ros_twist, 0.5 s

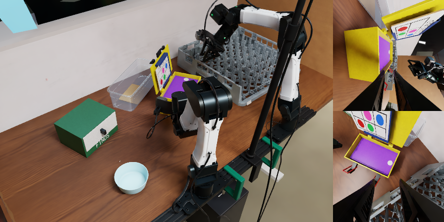R 423 -160 210, 33 47 -82, 83 -56 2, 47. L 337 64 131, 74 -63 -22, 12 -20 97, 17. Camera -356 698 881, 58 -48 -66, -63 -77 0

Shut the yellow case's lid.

right_twist: {linear: {x: 0.000, y: 0.000, z: 0.000}, angular: {x: 0.00, y: 0.00, z: 0.00}}
right_gripper: {position: 0.049}
left_twist: {linear: {x: -0.001, y: -0.001, z: 0.002}, angular: {x: 0.00, y: 0.00, z: -0.01}}
left_gripper: {position: 0.018}
